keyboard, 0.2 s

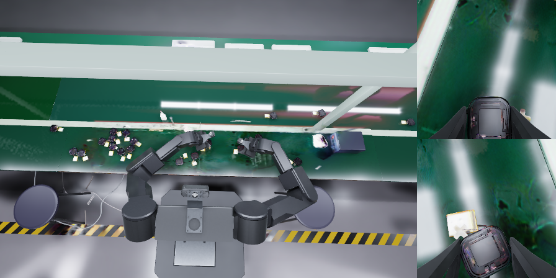R 200 1199 356, -53 83 17, 26 -3 96, 48. L 6 1204 393, 56 81 15, 25 1 -97, 43. Camera 1261, 1 95 33, 100 -1 0

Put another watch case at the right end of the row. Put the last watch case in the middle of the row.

R> a43 f1 s9 q1 x13 L> a54 f1 s15 q2 x11
